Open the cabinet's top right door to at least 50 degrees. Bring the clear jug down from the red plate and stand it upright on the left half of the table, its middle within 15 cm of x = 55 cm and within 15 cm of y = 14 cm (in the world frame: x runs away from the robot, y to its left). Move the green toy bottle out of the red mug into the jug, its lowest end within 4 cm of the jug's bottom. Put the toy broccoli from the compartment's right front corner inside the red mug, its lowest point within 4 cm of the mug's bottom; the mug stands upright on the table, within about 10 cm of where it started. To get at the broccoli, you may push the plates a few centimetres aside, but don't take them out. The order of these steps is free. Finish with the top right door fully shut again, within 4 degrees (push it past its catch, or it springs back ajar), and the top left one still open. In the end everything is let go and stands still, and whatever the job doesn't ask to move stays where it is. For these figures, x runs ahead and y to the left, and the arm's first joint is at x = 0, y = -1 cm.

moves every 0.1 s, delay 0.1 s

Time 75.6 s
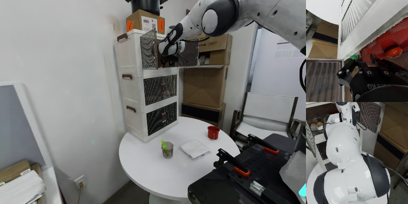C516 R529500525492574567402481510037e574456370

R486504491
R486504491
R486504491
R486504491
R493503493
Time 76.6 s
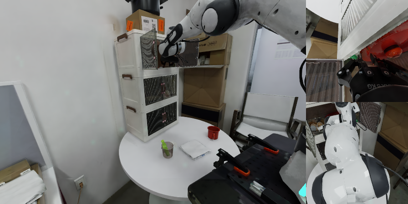C516 R529500525493571570402484506037e573454369

R508485492510487480500
R510487491509487478500
R512491491508486478500
R513493492508486477500
R513495493508485477500
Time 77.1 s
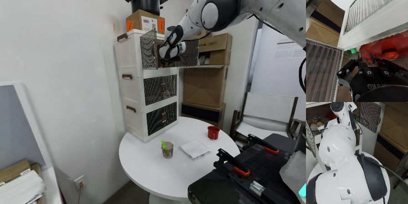C516 R529495524497562578401508490037e571451366

R512495493508485477500
R512496494507486476500
R513496496506487476500
R514497498505488476500e501493495
R514497500504489476500
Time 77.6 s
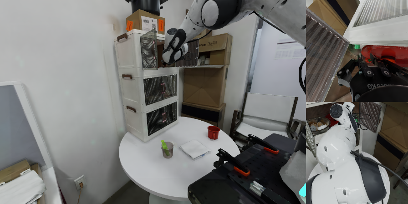C516 R531494525500555584410537476037e570450364

R513497500503492480500
R511497500503493483500
R509497500502495487500
R508499500502496489500
R507500500502497491500
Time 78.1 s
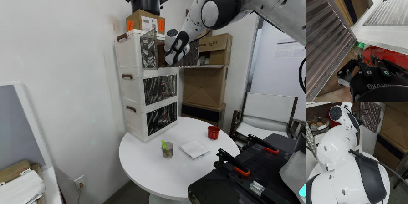C516 R533493525503552585420553470037e570450364

R507500500502497492500
R506500501501497493500
R505500501501498494500
R505500501501498495500
R505500501501499496500
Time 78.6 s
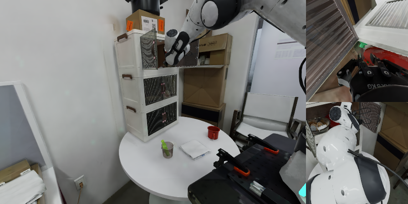C516 R534493525503551586424557469037e570450364

R505500501501499496500
R504500501501499497500
R502501500
hold
hold
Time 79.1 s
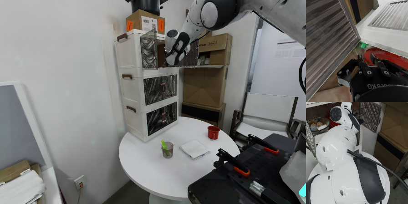C516 R535493525504550586426559469037e570450364

hold
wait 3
R504502503499499496500
R508504507498498491500
R511506510496497488500
R513507513495497487500
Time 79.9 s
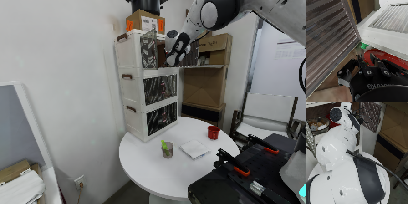C516 R536494525506551586431564467037e570450364

R510506515495497488500
R507505516495497490500
R505505516494498492500
R504505516494498493500
R503504515494498495500
